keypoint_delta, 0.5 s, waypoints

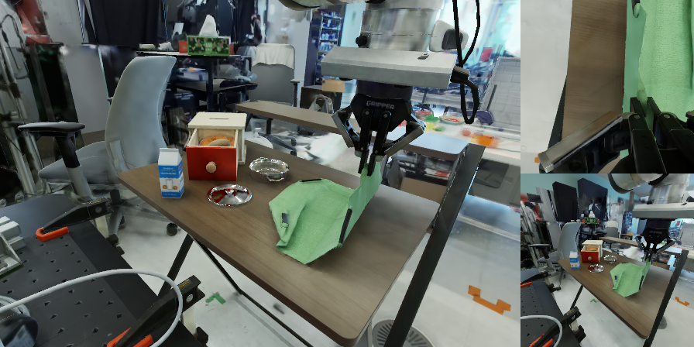R 179 168 417, 3 100 7, -85 -1 53, 9. Camera 302, 2 41 91, 100 -4 0

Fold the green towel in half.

R456493528497500510511500500
